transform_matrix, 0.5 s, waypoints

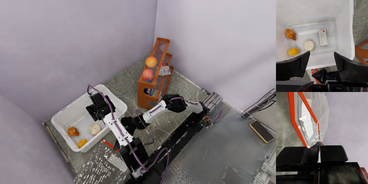R 210 312 71, -38 88 -28, -10 26 96, 2. L 415 244 197, 67 -10 -74, -10 -99 5, 90. Camera -76 389 1049, 43 -39 -81, -68 -74 0
right matrix: -0.920 -0.100 -0.379 0.210 -0.391 0.264 0.882 0.312 0.012 0.959 -0.282 0.071; gripper: 0.002
left matrix: 0.739 -0.098 0.666 0.415 -0.038 -0.994 -0.105 0.244 0.672 0.052 -0.739 0.197; gripper: 0.090

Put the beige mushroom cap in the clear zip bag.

right matrix: -0.920 -0.099 -0.379 0.210 -0.391 0.266 0.881 0.312 0.014 0.959 -0.283 0.071; gripper: 0.000
left matrix: 0.814 0.111 0.571 0.419 0.090 -0.994 0.066 0.326 0.574 -0.002 -0.819 0.100; gripper: 0.091
